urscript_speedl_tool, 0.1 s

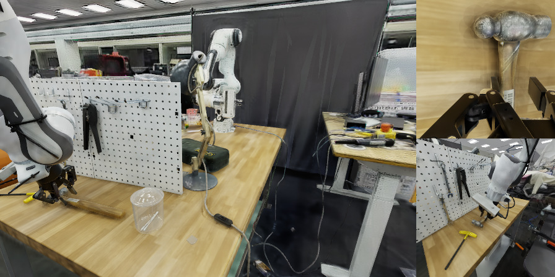R -480 418 636, 8 92 37, 30 -38 87, 40. Camera 444, 0 30 95, 100 -1 0

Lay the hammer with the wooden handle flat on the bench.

speedl(in_tool([0.000, 0.000, 0.000, 0.00, 0.00, 0.00]), a=5)
rq_move(139)
